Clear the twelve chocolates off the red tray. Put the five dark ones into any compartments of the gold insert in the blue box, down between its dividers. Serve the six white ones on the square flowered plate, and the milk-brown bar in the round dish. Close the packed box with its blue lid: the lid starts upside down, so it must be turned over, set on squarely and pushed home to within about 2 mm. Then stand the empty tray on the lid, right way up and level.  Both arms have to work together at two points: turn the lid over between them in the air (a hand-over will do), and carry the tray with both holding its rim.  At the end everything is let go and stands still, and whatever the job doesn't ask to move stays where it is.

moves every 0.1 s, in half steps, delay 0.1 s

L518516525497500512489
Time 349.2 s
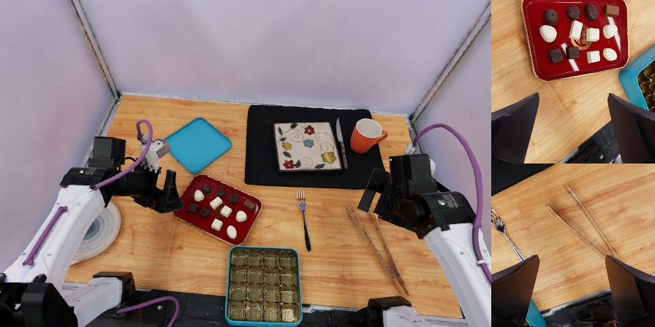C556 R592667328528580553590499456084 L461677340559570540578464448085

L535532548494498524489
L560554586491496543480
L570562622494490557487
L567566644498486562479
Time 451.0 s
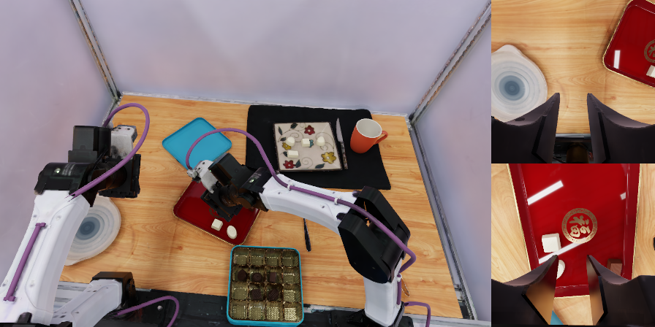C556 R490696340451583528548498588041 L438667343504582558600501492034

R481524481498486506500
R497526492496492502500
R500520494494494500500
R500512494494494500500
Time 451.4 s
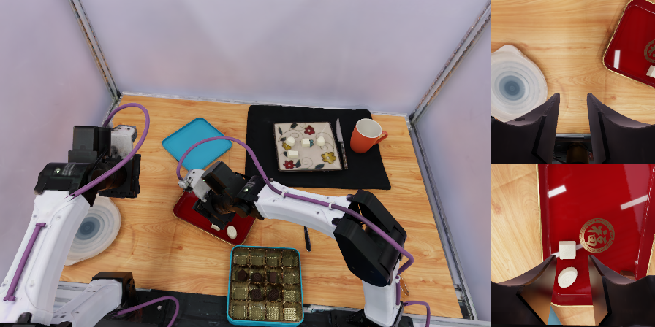C556 R488698339449582527543497590042 L438667343504582558600501492034

R500508494494496502500
R500506494494496502500
R500506494494496502500
R500506494494496502500
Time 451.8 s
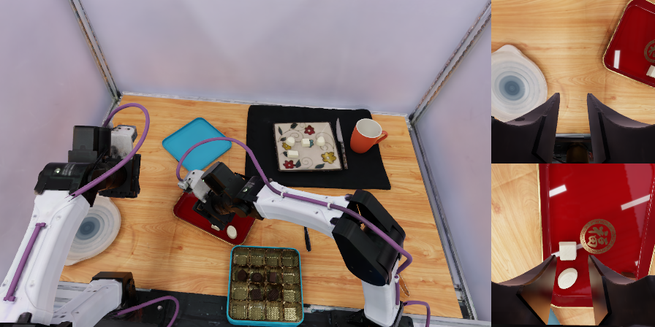C556 R487698338448582526542498591042 L438667343504582558600501492034

R502506496
R504506500
R504504502
R504504502
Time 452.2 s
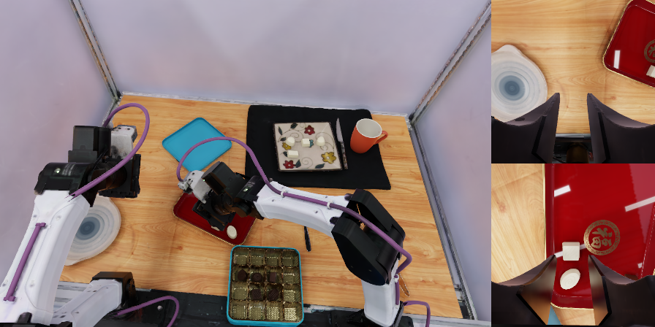C556 R487699338447582523541501591042 L438667343504582558600501492034

hold
hold
hold
hold
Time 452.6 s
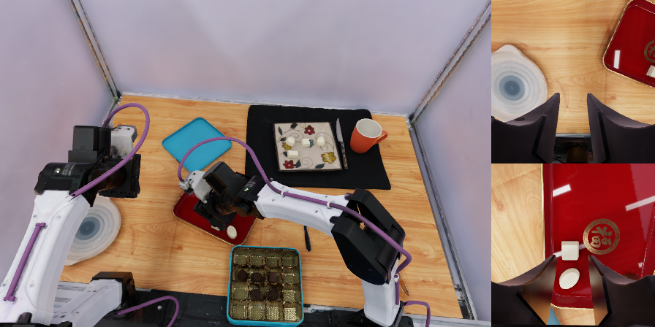C556 R488699338447582523541501591042 L438667343504582558600501492034

hold
R494512500502500502500
R490526503504500504500
R490534503
R492536503
R490526503
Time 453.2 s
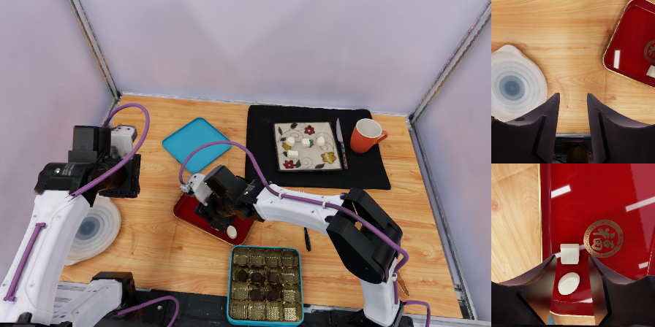C556 R488705338447582523541501591042 L438667343504582558600501492034

R490518503
R494512500502500500500
R500512496
R502508496
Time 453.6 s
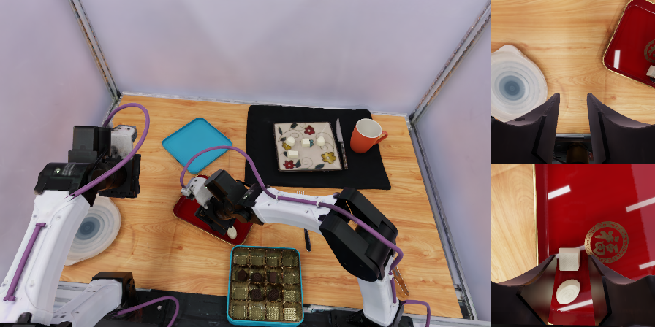C556 R487708338447582523541501591042 L438667343504582558600501492034

R500504496
hold
R496496500
R496496500
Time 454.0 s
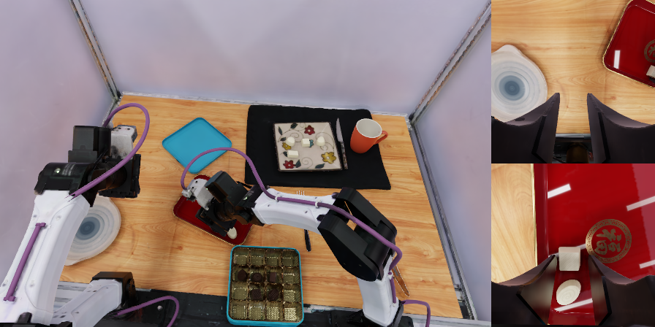C556 R488709338447582523541501591042 L438667343504582558600501492034

R496496498
R498496500
hold
hold
R498496502
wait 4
R498498502500502498472
R498498502500502500472
R498496502500500500479
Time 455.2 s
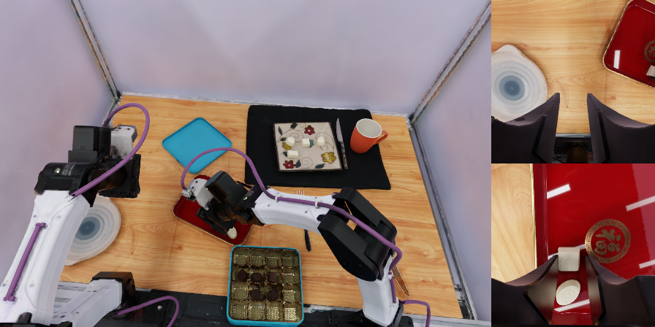C556 R488709338448582524542500591025 L438667343504582558600501492034

R498498500498500500489
R498496500498500500489
R498498500498500500489
R504460502498502500490
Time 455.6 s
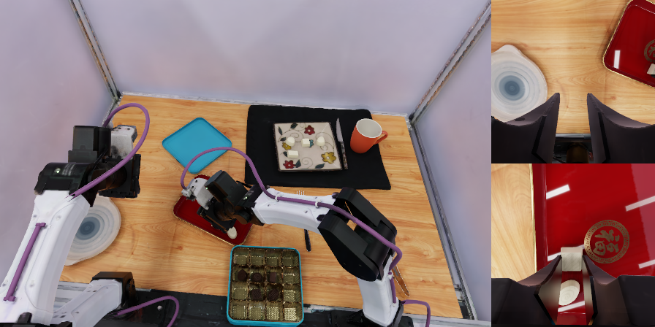C556 R487708338447581524542500591025 L438667343504582558600501492034

R512424503498504498490
R552408537498522498490
R591400568500540500490
R635420601500560502490
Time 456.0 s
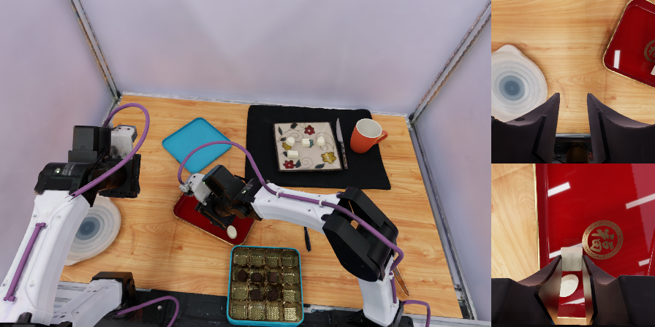C556 R490701341449583525545501589025 L438667343504582558600501492034

R660446626502574502490
R667474627500578502490
R668494615498576500490
R663502610496576500490
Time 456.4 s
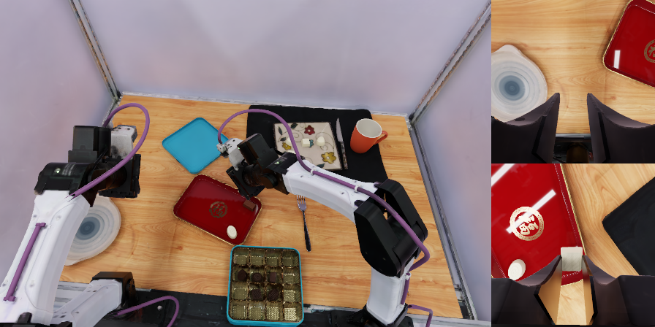C556 R514694363461581543574500567025 L438667343504582558600501492034

R661498610498576500490
R660498612498576500490
R656498620498578500490
R650506617498570500490
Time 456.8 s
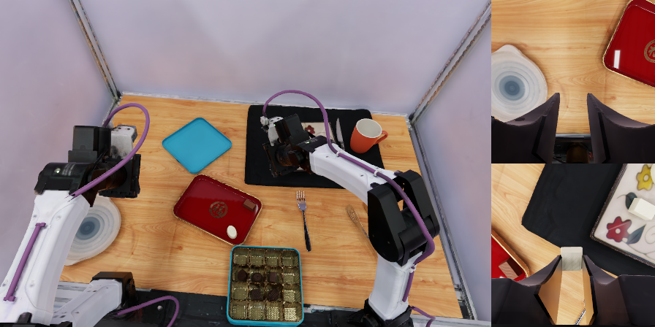C556 R538693381479581555594500535025 L438667343504582558600501492034

R647514609496564500490
R628518584496548500490
R607518569496534498490
R564520536496518498490
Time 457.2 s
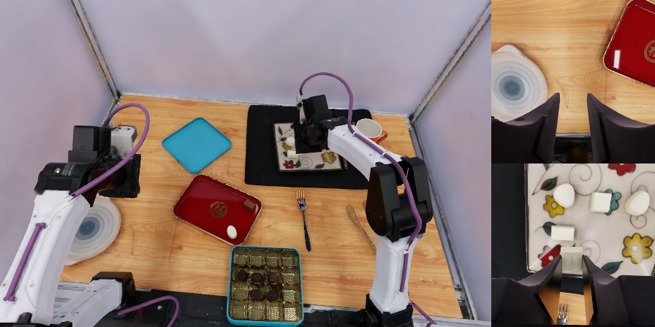C556 R558695398495581558600501509025 L438667343504582558600501492034

R531520514496510498490
R510516497
R506510496
R504508496
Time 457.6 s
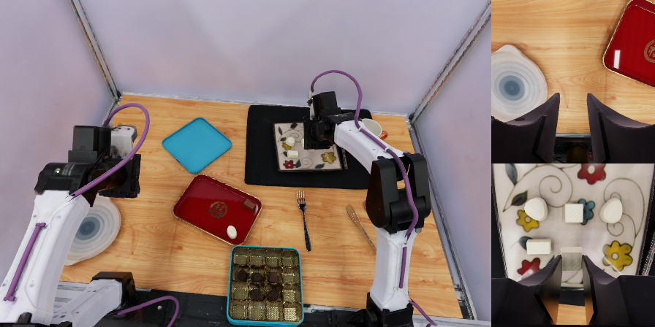C556 R562697400497582558600500505025 L438667343504582558600501492034

R504508496
R504508496
R504508496
R504508496
R504506496
R502504496
R502504496
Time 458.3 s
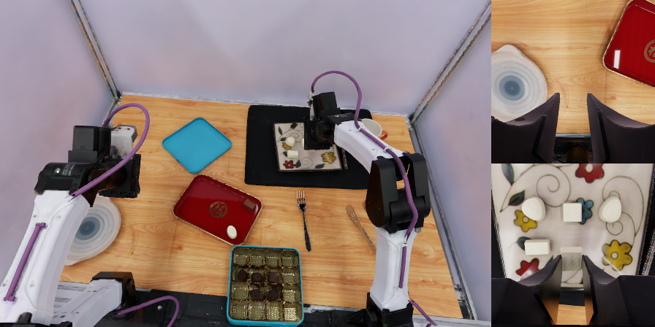C556 R563697400498582557600500504025 L438667343504582558600501492034

R500504498
R500504496
R500504496
R500504498
R500504496
R500504498
R500502498
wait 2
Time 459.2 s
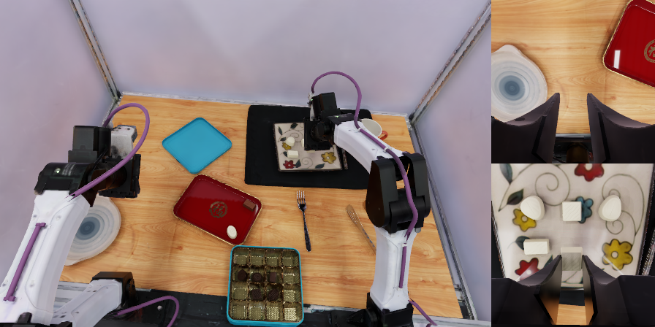C556 R563697400498582557600500503025 L438667343504582558600501492034

R500514500
R500530500
R500540500
R499542508
R497528514506498502490
R495514518510498503490
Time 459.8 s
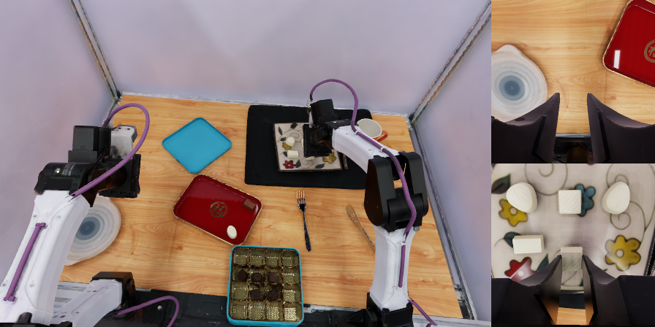C556 R563705397499585553600499503025 L438667343504582558600501492034

R495502520510498503490
R495498520510498503490
R495494518510498503514
R495494516508498501511
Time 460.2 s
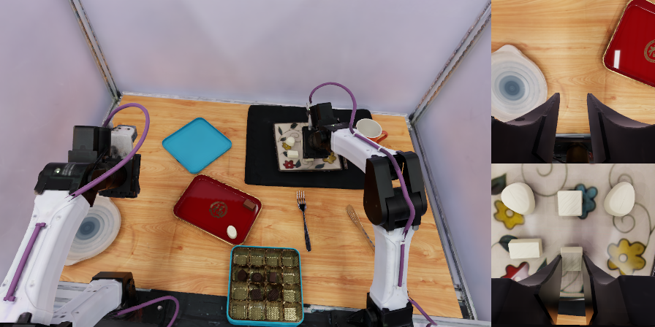C556 R563706398499583555600499503026 L438667343504582558600501492034

R495494512506498502509
R497490514506498502500
R488456505506498502500
R482424495506498502500
R445412457506494502500
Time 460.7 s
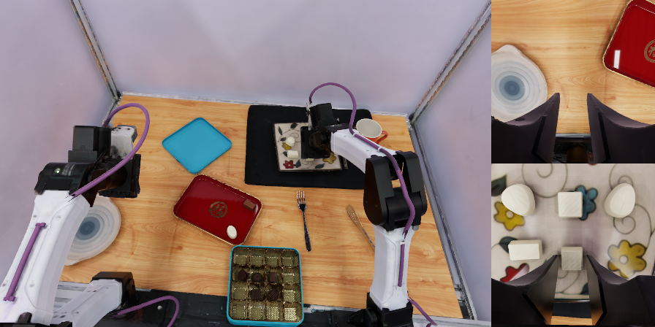C556 R563707398499584555600499504036 L438667343504582558600501492034

R411400422506492502500
R381404390508490503505
R369426368508490503505
R377456364504494504500
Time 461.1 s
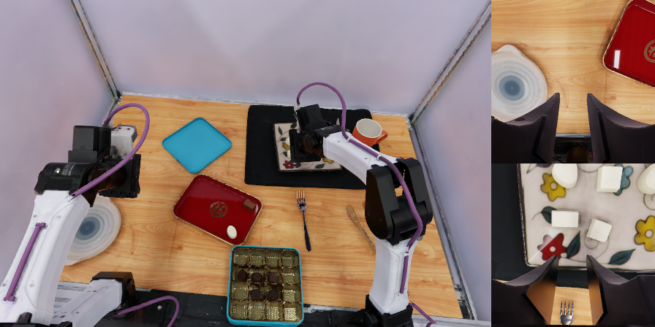C556 R546697384494583556599500512040 L438667343504582558600501492034

R389478367502498502500
R392480375504500504500
R390474377506502504500
R388468377508502505506
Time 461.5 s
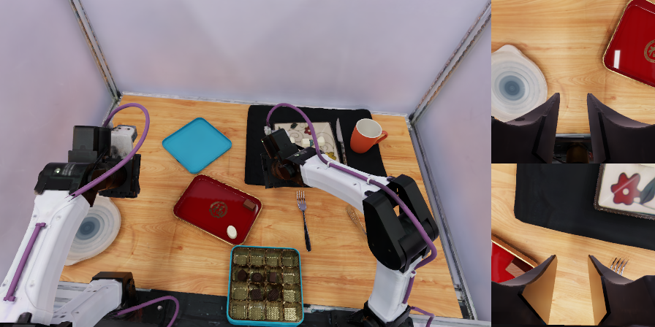C556 R527698362490584553598499519040 L438667343504582558600501492034

R388466377508502505506
R396474374506502504505
R404480374504504502500
R430496402504506500495
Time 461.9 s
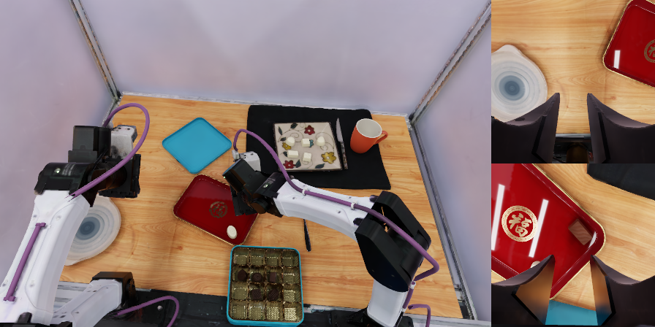C556 R506697341485583554597501526046 L438667343504582558600501492034

R449512431504508500494
R476516473504512500495
R496520500504512498500
R503508512504510500500
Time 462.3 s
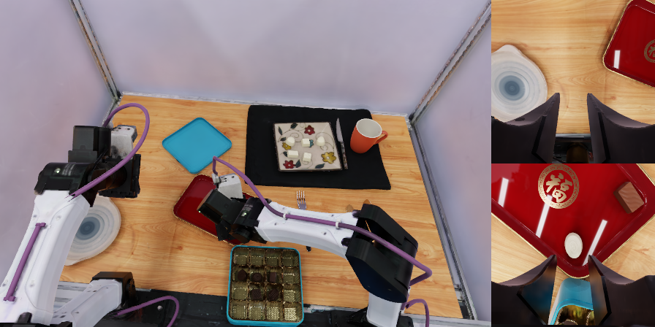C556 R499701331485583553597500526041 L438667343504582558600501492034

R503496512506508502500
R503494510506506502500
R505494510504506500500
R507494508504506500500
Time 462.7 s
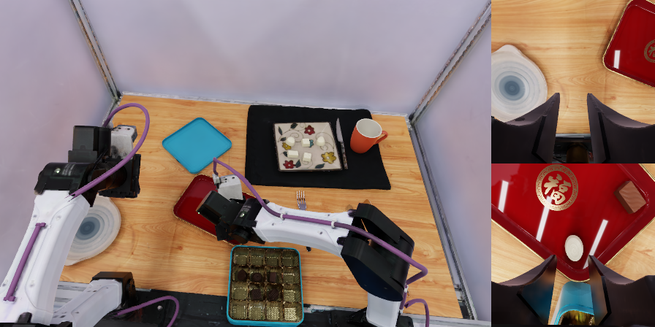C556 R499701331485583554597501525041 L438667343504582558600501492034

R507496508504504498500
R506496506
R506496504
R504498502
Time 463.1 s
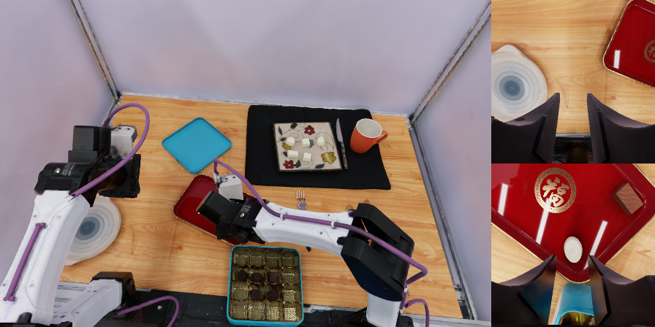C556 R499701332486582556597501523041 L438667343504582558600501492034

hold
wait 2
R496512504500502502500
R493524509502502504500
R492532507
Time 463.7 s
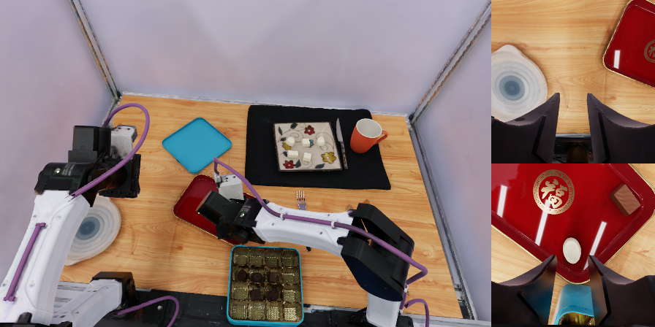C556 R499701332486581557597501523041 L438667343504582558600501492034

R494542506
R494540504
R492534507
R496528504500500502500
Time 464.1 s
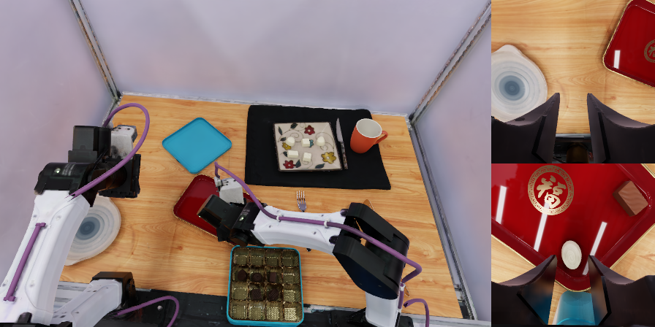C556 R499706332487581557597500522041 L438667343504582558600501492034

R502526500498500500500
R504522500
R502518500
R500514502
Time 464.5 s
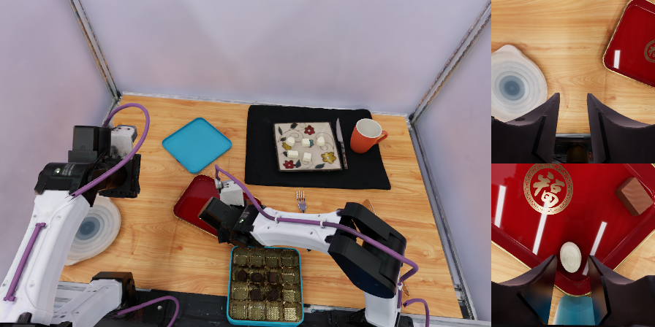C556 R500708332487582556597500522041 L438667343504582558600501492034

R498512502
R498510502
R500510502
R500508500
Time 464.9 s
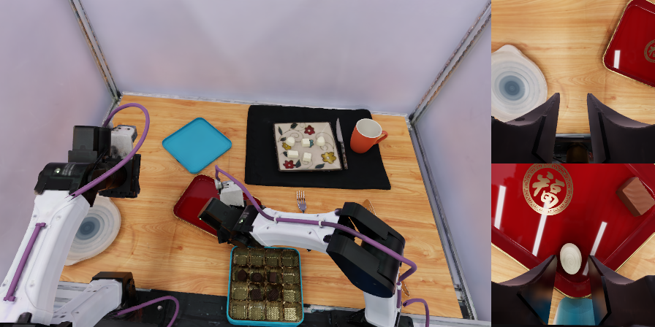C556 R500709332487582556598500522041 L438667343504582558600501492034

hold
hold
R500502498498500500473
R500502498498500500473
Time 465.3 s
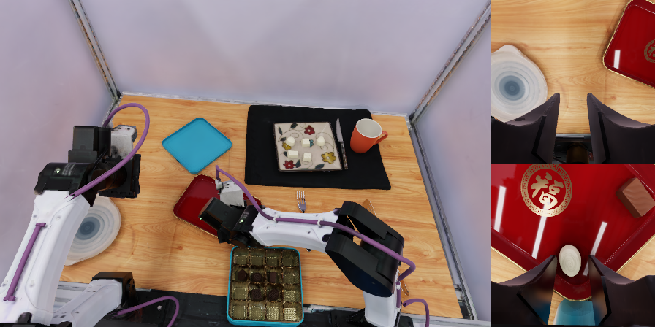C556 R500709333487581557598500522034 L438667343504582558600501492034

R500502498498500500481
R500502496498500500489
R500502496498500500489
R500502496498500500489
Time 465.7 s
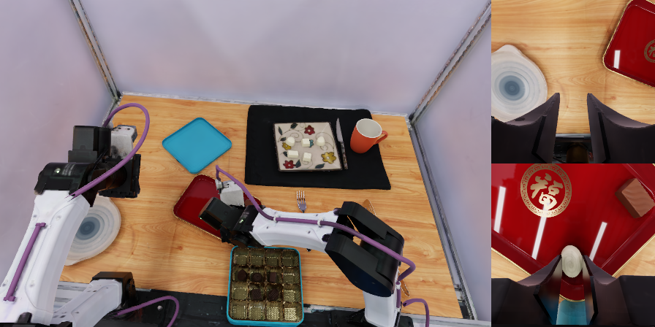C556 R500709333487581557598500522026 L438667343504582558600501492034

R502466498
R504428500
R534402528498502500490
R562378558502504502490
R598390596504506504490
R620416614506504502490
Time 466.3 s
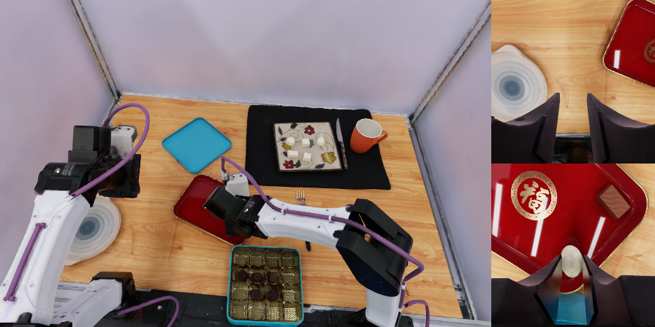C556 R508700339491583555599500516026 L438667343504582558600501492034

R628448618506500500490
R630472612504496498490
R623478608506494498490
R616470615508492501490
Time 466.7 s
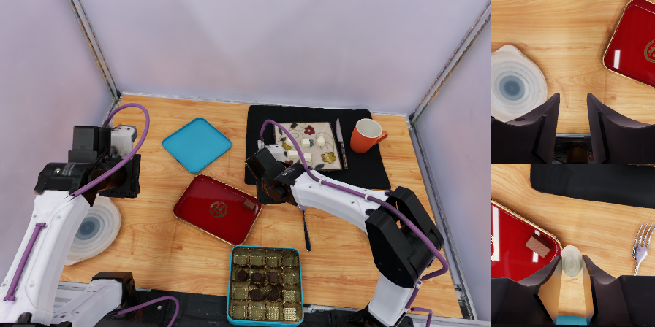C556 R531698358497584554600499507026 L438667343504582558600501492034

R610468621510492501490
R608470627510492501490
R605470635512492501490
R605474637512490501490
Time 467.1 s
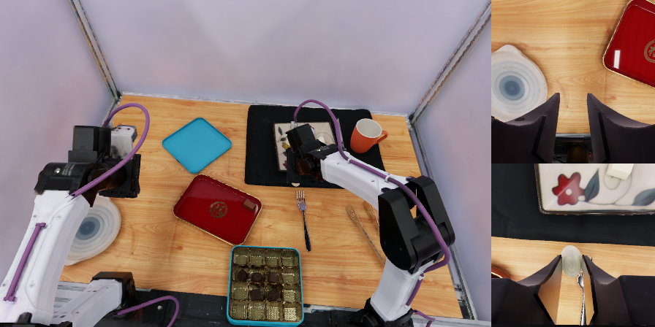C556 R552698375499585553600500501026 L438667343504582558600501492034

R603476630512490499490
R600476626510488499490
R581478605510488497490
R566482586508486497490
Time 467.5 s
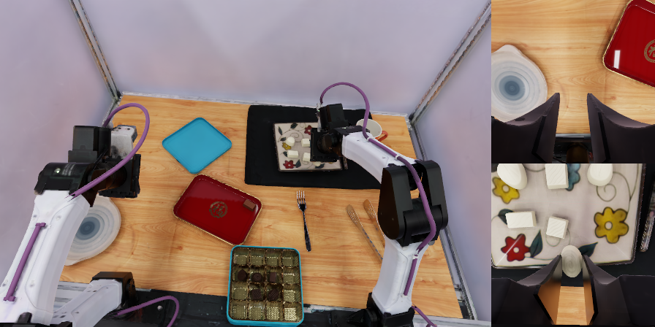C556 R571699394500583556600501498026 L438667343504582558600501492034

R533488548504486498490
R508492526504486498490
R493488512504486498490
R489482511504488498490
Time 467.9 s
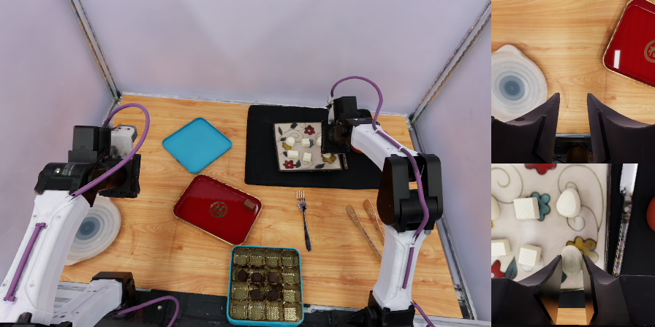C556 R576701399500583556600501499026 L438667343504582558600501492034

R489480511506490498490
R491480511506492498490
R491478511506492498490
R491480511506492498490
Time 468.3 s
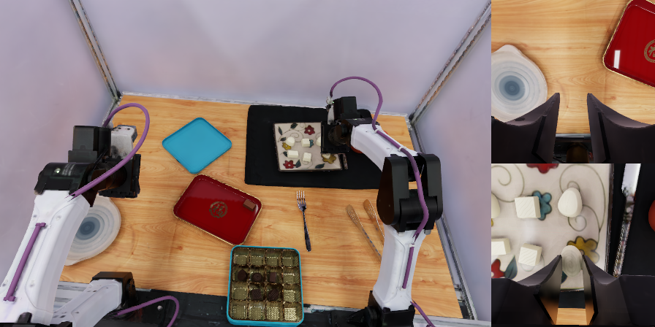C556 R576701399499583555600501501026 L438667343504582558600501492034

R491480511506492498490
R495480510506494500490
R497482508
R496486506
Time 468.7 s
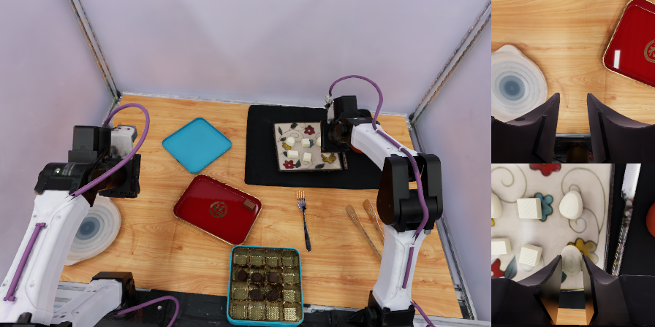C556 R576700400498583556600500503026 L438667343504582558600501492034

R498490504
R498490504
R500492502
R500492502
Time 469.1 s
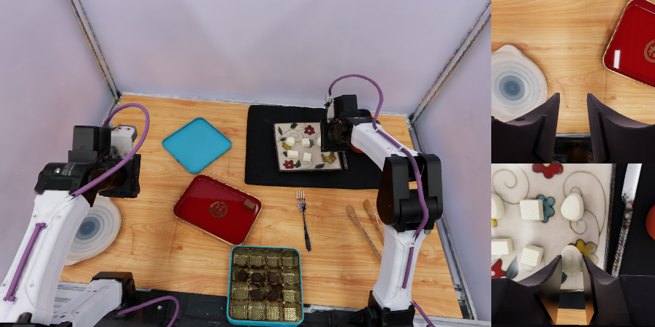C556 R576699400498582557600500504026 L438667343504582558600501492034

R500492502
R500492502
R500492502
R500494502
R500494502
R500494500
R500494502
R500494500
R500494500
R500508502 L534512504498506500500
R500524502 L567522510494512502500
R500538500 L613540519490520503505
R500550496 L636554525486520505505
R501556490 L646562533486518505500
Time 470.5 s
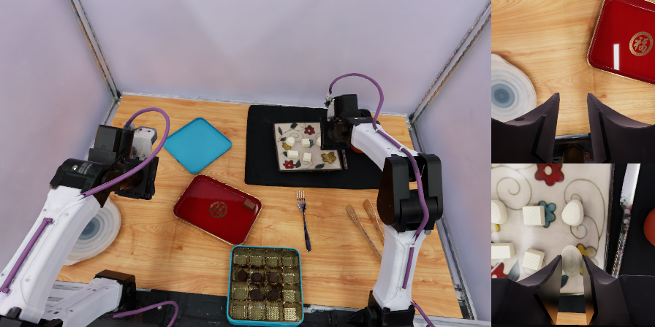C556 R576699402498580560600500504026 L453670343512584553597501476038

R501554490494502498490 L649562536488516505500
R501552490492502499490 L651550542492514505507
R501552488492502499490 L658532550500514500507
R501552486490502499514 L664530554500516498505
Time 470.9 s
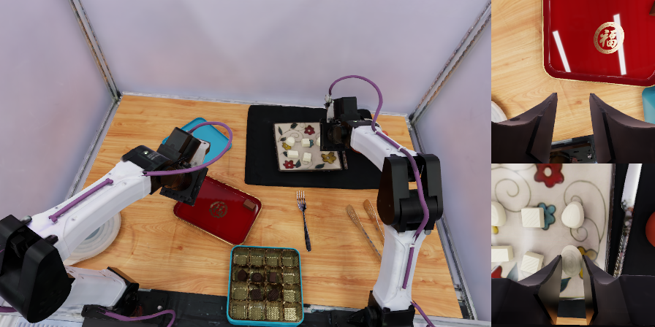C556 R576700402497579561600500504026 L477683345514591539592502461045

R501552484490500499511 L663538548496518500500
R501552482488500499509 L659544542494520500506
R501552482488500499500 L657546536492520501506
R501516480488500499500 L620550524494516500505
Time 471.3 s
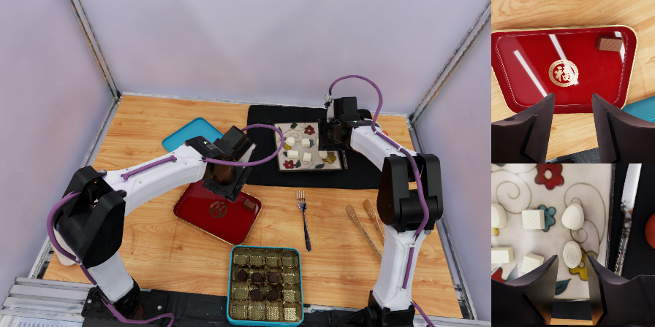C556 R576700403497579561600500504036 L502691352517593532586502449050

R501478482490500499500 L589554516494512498500
R500430476505488486500 L542542503496506498500
R500386470520474475500 L522528503
R500374462543456459500 L516508505
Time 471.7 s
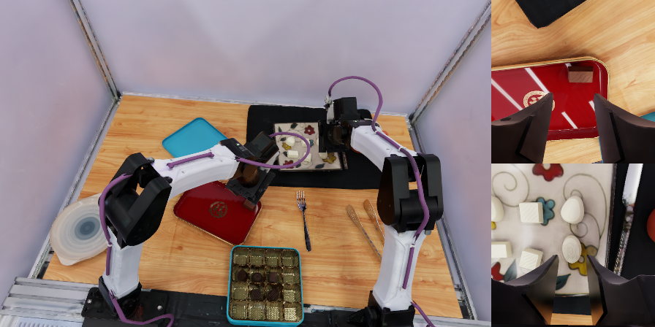C556 R576698400497580560600498507036 L512700353517594528583501445051

R501378458561444446500 L512502503
R504406468572438437500 L508504499
R505428482578436433500 L506504496
R505436492582434431500 L506504496
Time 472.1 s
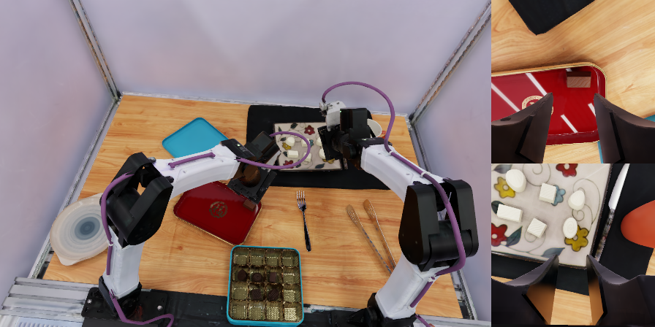C556 R576686389493563577591471531036 L513699354519594529583501445051

R502428494588432430500 L504504496
R496410494592430432507 L504504496
R492398495596426434507 L504504496
R489392491596426434506 L502504496
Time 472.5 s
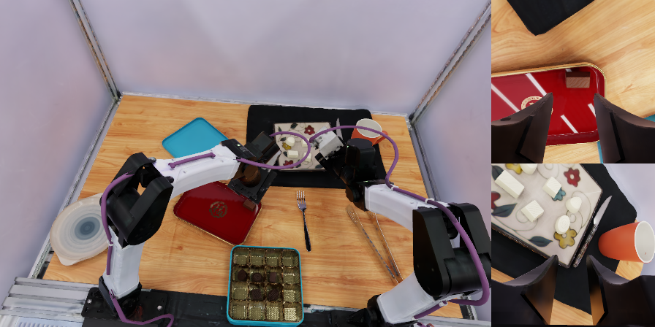C556 R576685382481541589564436543043 L513699354519594529583500444051

R491394485596426434500 L502504498
R486398475596424432500
R480402465596422432500
R476416464586426436500
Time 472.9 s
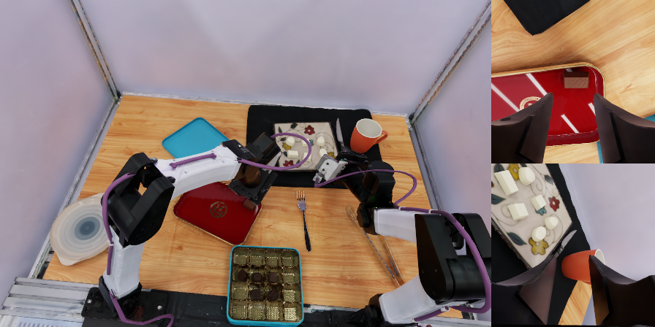C556 R578675380459514590529409528043 L513700353519594529583500444051

R471438462574432441500
R470460468551450459500
R472476476534466474500
R479492483517480485500
